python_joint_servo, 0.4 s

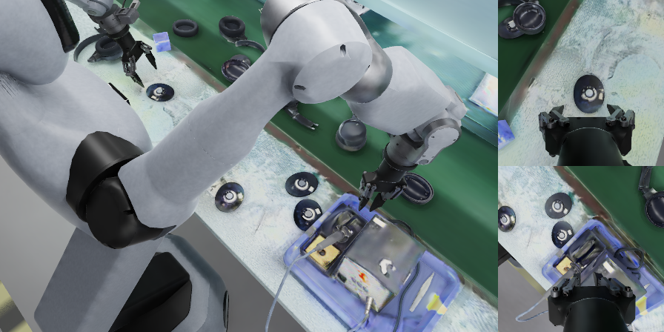R joints -102 -70 17 87 93 -22 -60, 410 -412 173, -19 1 -98, 72 -68 -15, 26. L joints 88 29 -13 -106 -61 6 30, 358 390 53, 15 -30 -94, -89 -45 0, 89. Camera -58 -512 971, 38 39 -84, 72 -70 0
right.servo_j([-1.776, -1.222, 0.291, 1.522, 1.631, -0.393, -1.041])
right.gripper.move(0.026)
left.servo_j([1.538, 0.510, -0.220, -1.842, -1.059, 0.096, 0.526])
left.gripper.move(0.089)

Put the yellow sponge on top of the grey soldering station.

right.servo_j([-1.719, -1.443, 0.521, 1.858, 1.540, -0.440, -0.771])
left.servo_j([1.525, 0.511, -0.200, -1.867, -1.056, 0.100, 0.508])
